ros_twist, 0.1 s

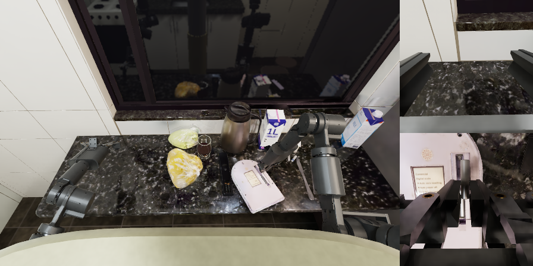R 549 -277 79, 16 7 -98, 36 -93 -1, 9. L 651 403 161, 91 3 -40, 3 -100 0, 78. Base. Camera 118 -2 795, 67 0 -75, 0 -100 0

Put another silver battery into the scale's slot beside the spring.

right_twist: {linear: {x: 0.000, y: 0.006, z: -0.008}, angular: {x: -0.01, y: -0.01, z: 0.03}}
right_gripper: {position: 0.005}
left_twist: {linear: {x: 0.000, y: 0.000, z: 0.000}, angular: {x: 0.00, y: 0.00, z: 0.00}}
left_gripper: {position: 0.078}
cmd_vel: {linear: {x: 0.000, y: 0.000}, angular: {z: 0.00}}
